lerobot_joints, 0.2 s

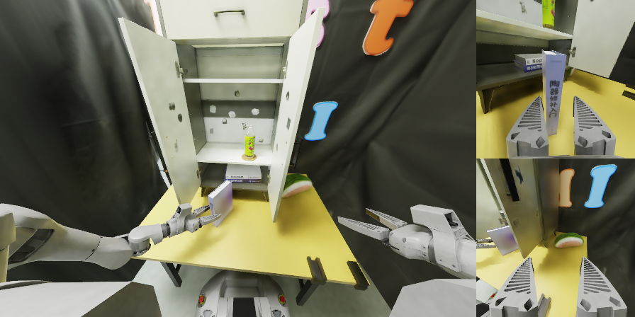R joints -124 -5 61 -150 28 -41 49, 193 -400 343, 84 22 -49, 25 -97 1, 119. L joints 14 64 127 -83 -71 -47 -10, 374 155 142, 63 -70 -33, -72 -69 7, 80. Base. Camera -116 24 765, 86 0 -50, 0 -100 0
{"right_j1.pos": -123.7, "right_j2.pos": -5.3, "right_j3.pos": 60.8, "right_j4.pos": -149.9, "right_j5.pos": 27.6, "right_j6.pos": -41.2, "right_j7.pos": 49.0, "right_grip.pos": 99, "left_j1.pos": 13.7, "left_j2.pos": 63.6, "left_j3.pos": 126.5, "left_j4.pos": -83.2, "left_j5.pos": -71.5, "left_j6.pos": -46.8, "left_j7.pos": -10.2, "left_grip.pos": 66, "forward.pos": 0.0, "left.pos": 0.0, "turn_left.pos": 0.0}

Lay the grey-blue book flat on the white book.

{"right_j1.pos": -123.7, "right_j2.pos": -5.3, "right_j3.pos": 60.8, "right_j4.pos": -149.9, "right_j5.pos": 27.6, "right_j6.pos": -41.2, "right_j7.pos": 49.0, "right_grip.pos": 99, "left_j1.pos": 13.2, "left_j2.pos": 62.3, "left_j3.pos": 126.1, "left_j4.pos": -82.7, "left_j5.pos": -72.0, "left_j6.pos": -45.8, "left_j7.pos": -10.1, "left_grip.pos": 67, "forward.pos": 0.0, "left.pos": 0.0, "turn_left.pos": 0.0}
